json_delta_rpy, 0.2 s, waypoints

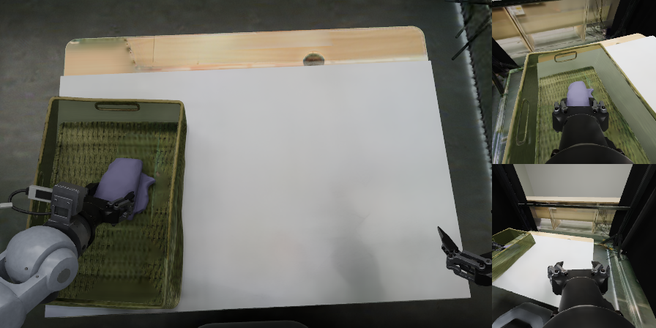R 295 -336 229, 78 19 -59, 24 -97 1, 90. L 424 252 43, 58 -18 -79, -30 -95 0, 65. Camera 117 15 1088, 32 -1 -95, -4 -100 0

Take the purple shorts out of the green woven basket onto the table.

{"left": {"position": {"x": 1.5, "y": -5.2, "z": 50.3}, "rotation": {"roll": -0.4, "pitch": -0.9, "yaw": -0.6}, "grip": 0.27}}
